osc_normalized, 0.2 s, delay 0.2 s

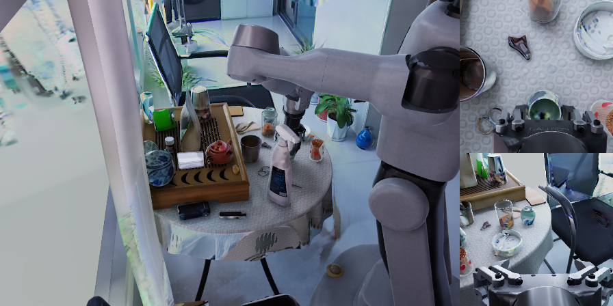R 296 -322 150, 77 23 -59, 28 -96 -1, 101. L 391 -27 30, 7 -5 -100, -60 -80 0, 55. Camera -102 963 867, 47 -64 -61, -81 -59 -1

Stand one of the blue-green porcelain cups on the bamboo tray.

[0.000, 0.000, 0.000, 0.000, 0.000, 0.000, -1.00, 0.030, 0.159, 0.083, -0.001, 0.001, -0.080, 0.30]
